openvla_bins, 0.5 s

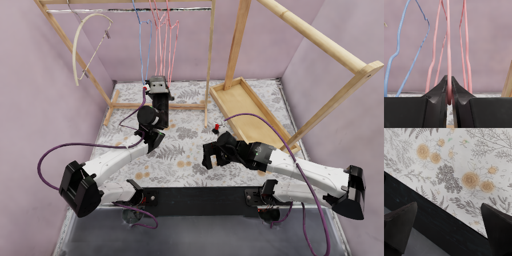R 90 136 749, -49 4 87, 85 -19 49, 93. L -111 -189 649, -2 -99 15, 100 -3 -4, 3. Camera 852, -2 -52 -86

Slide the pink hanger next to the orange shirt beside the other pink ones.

128 128 128 128 128 128 253 128 130 130 126 127 128 0
